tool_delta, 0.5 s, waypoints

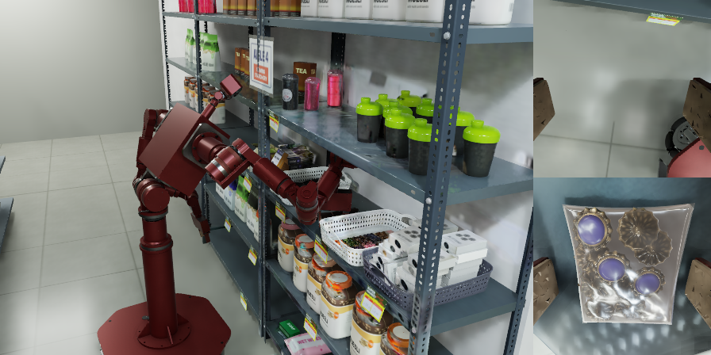R 248 799 1665, -2 100 3, 100 2 -8, 74. L -347 1230 2389, 20 97 11, 50 0 -87, 74. Base. Head -30 56. Camera 814, 0 34 94, 100 0 0

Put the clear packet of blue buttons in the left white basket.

R499502502498492499472 L500500500500500500500 B500500501 E501499
